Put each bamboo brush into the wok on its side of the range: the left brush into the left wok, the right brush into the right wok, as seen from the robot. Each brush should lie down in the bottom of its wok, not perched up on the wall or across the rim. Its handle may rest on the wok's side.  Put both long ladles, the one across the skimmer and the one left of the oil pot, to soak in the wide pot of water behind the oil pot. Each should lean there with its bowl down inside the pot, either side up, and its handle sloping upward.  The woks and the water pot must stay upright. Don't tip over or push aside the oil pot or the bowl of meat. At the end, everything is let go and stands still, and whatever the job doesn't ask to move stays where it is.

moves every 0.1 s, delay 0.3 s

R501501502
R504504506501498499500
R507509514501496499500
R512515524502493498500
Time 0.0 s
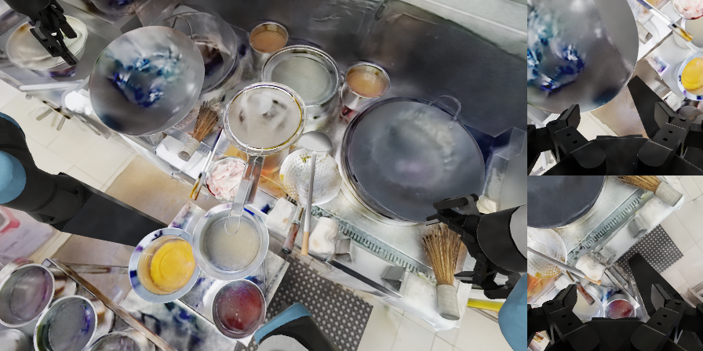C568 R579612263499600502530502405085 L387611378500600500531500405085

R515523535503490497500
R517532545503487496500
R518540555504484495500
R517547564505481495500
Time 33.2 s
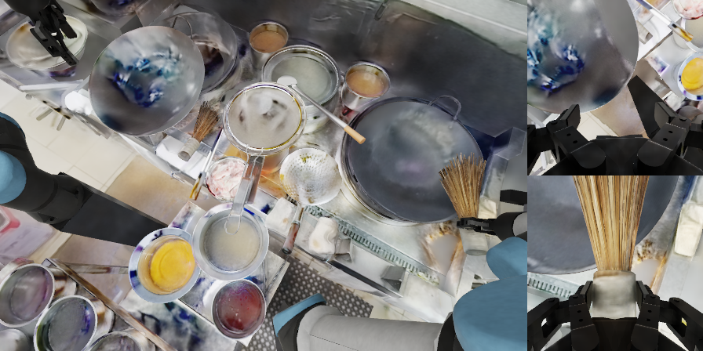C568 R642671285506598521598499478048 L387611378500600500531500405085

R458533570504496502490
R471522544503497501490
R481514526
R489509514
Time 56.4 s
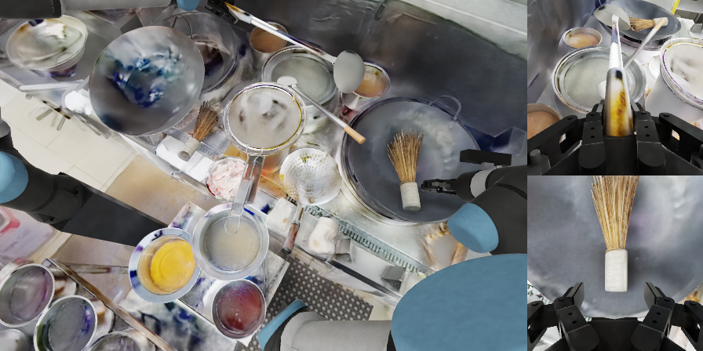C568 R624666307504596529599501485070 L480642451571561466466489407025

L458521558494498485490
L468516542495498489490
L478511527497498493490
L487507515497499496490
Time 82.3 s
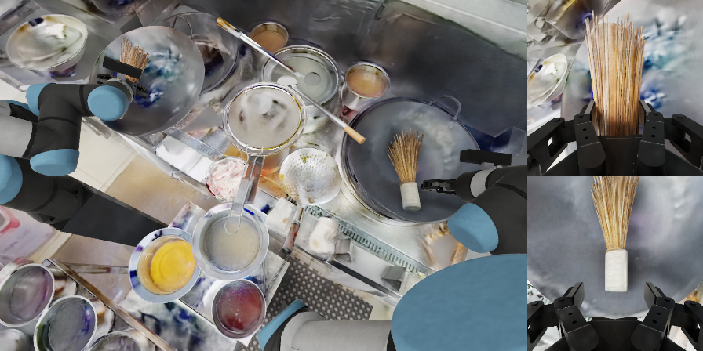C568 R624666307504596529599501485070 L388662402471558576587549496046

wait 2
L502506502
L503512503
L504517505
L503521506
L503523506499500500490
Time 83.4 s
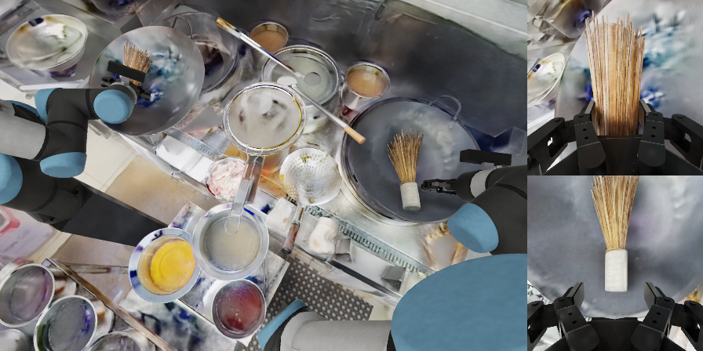C568 R624666307504596529599501485070 L388667403471558576587549496046

L502522506
L502522506
L502522505
L501520505
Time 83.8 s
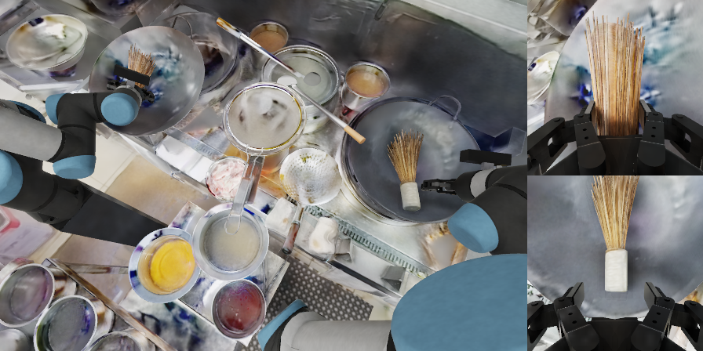C568 R624666307504596529599501485070 L389672405471558576587549496046

L501519505
L501517505
L501515504
L501514504
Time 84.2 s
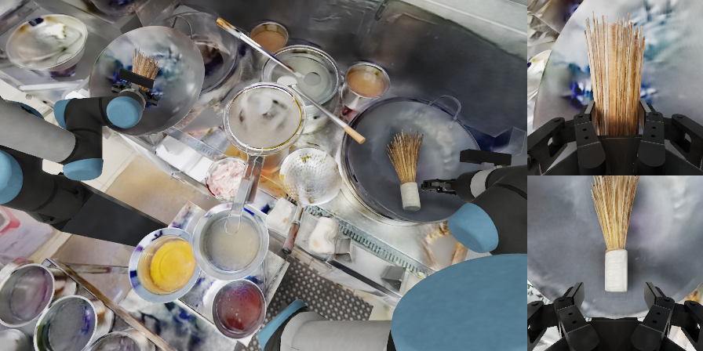C568 R624666307504596529599501485070 L390677406472558576587549495046

L502512504500501500490
L502511504
L502510504
L501509503
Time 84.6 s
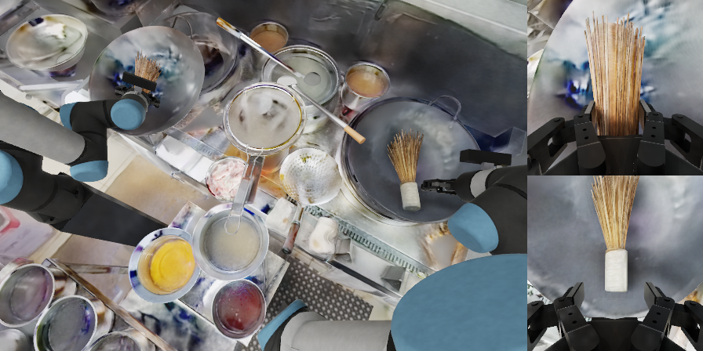C568 R624666307504596529599501485070 L390681407472558576587549495046

L501508503
L501507503
L501506502
L501506502
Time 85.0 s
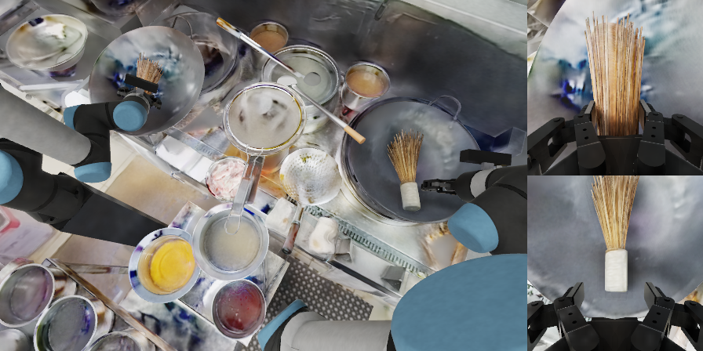C568 R624666307504596529599501485070 L391683407472558576587549494046

L501506502
L501505502
L501505502
L501505502
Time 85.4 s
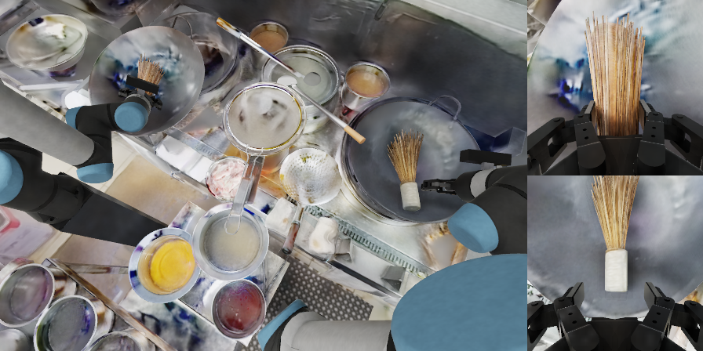C568 R624666307504596529599501485070 L391684408472558576587549494046

L501505502
L501505502
L501504502
L501503502
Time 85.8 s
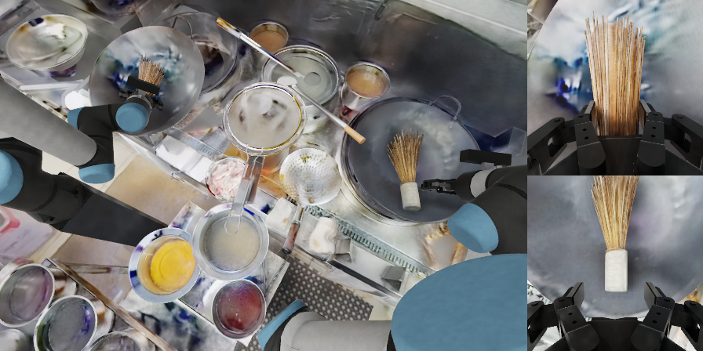C568 R624666307504596529599501485070 L391685408472558576587549494046

L501503502
L501504502
L501504502
L501504502
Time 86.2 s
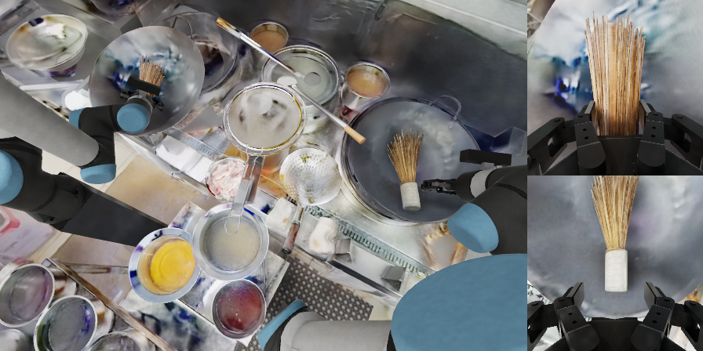C568 R624666307504596529599501485070 L391686408472558576587549494046

L500503501
hold
hold
hold
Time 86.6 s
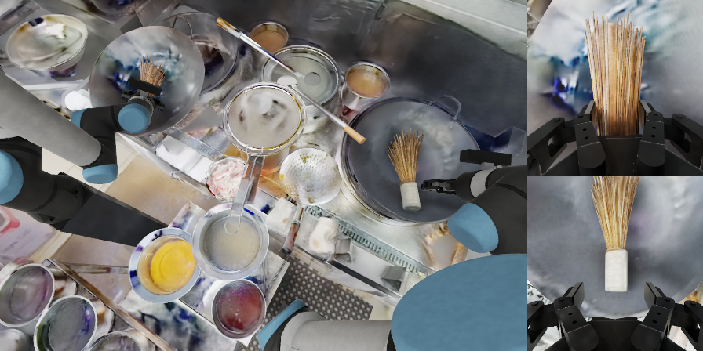C568 R624666307504596529599501485070 L391687409472558576587549494046

hold
hold
L500499500499500499522
L500499500499500499522
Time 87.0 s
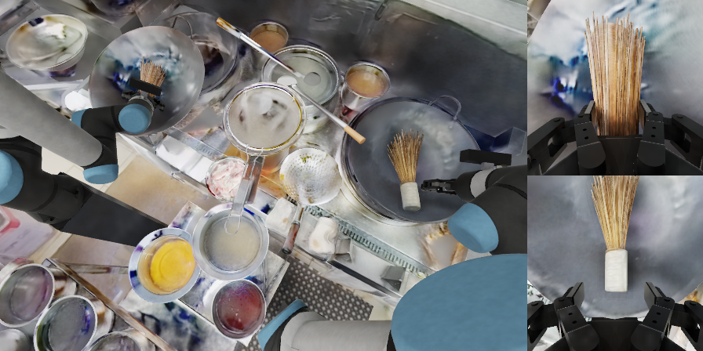C568 R624666307504596529599501485070 L391688409472558576587549494046

L500499500499500499522
L500499500500500500522
L503494500500500500522
L505489499500500500510
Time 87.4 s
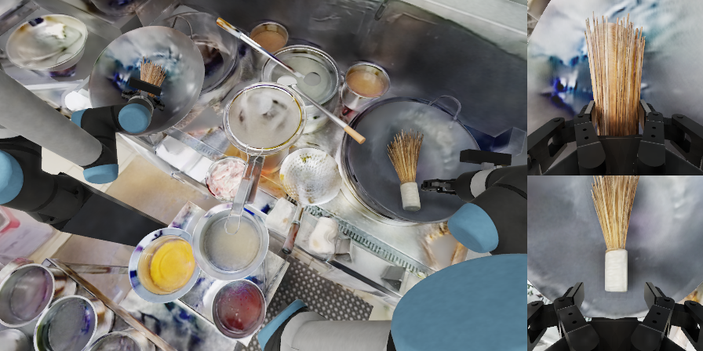C568 R624666307504596529599501485070 L391688409472559576587549494046

L509479497
L512470494
L514456488
L515445483
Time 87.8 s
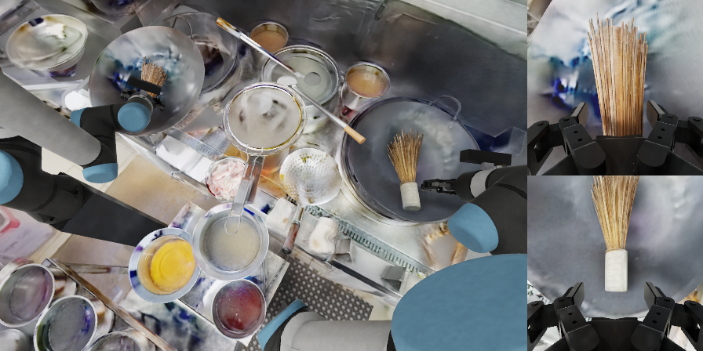C568 R624666307504596529599501485070 L392686409472559576587548494068

L512435476
L509430471
L505427466
L501426463
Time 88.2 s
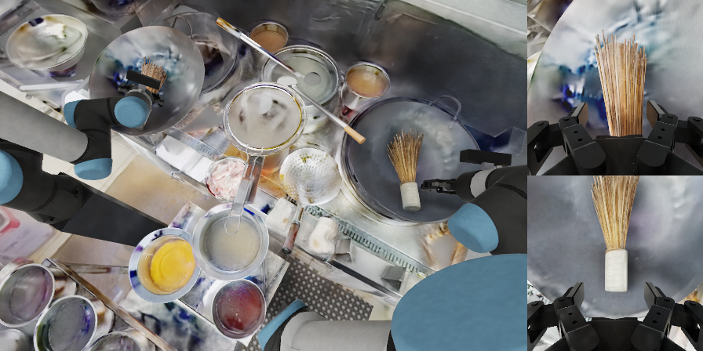C568 R624666307504596529599501485070 L394679407472559576587548494068

L499443471
L498461479
L499478488
L500489494
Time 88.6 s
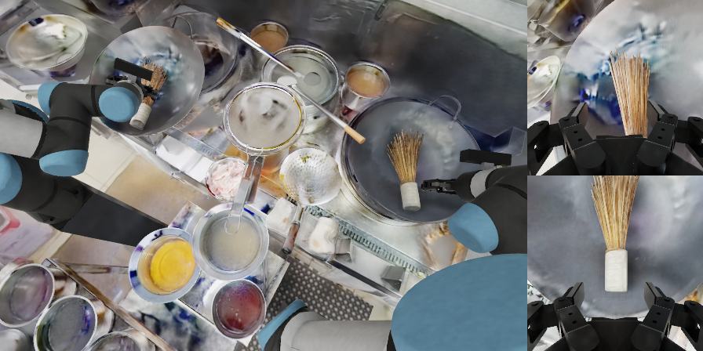C568 R624666307504596529599501485070 L396660399472559576587548494068

L501495497
L501498498
L501499499
hold
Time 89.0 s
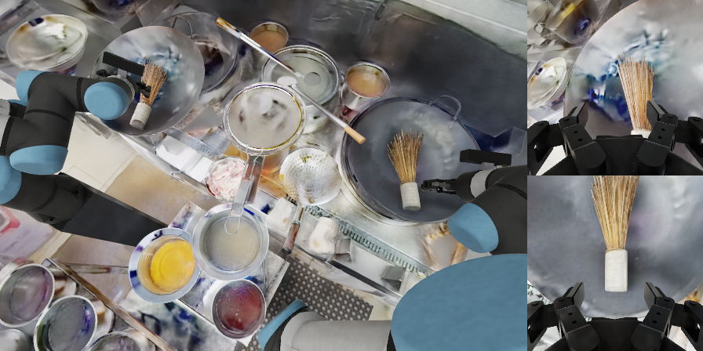C568 R624666307504596529599501485070 L395653396472559576587548494068

hold
hold
hold
hold
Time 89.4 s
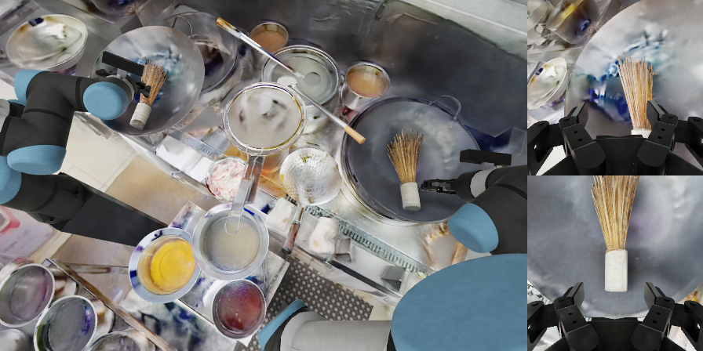C568 R624666307504596529599501485070 L396652395473559576587548494068

hold
hold
hold
hold
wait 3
